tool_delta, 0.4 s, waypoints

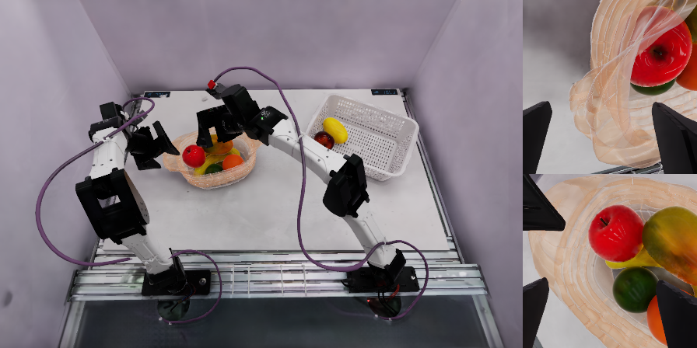R -173 730 561, -76 53 37, 62 41 67, 84. L -324 805 538, 34 83 44, 84 -48 26, 80. Camera 949, -2 86 51, 100 2 0

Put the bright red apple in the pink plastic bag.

R500500500499500500501 L506504444497500500504
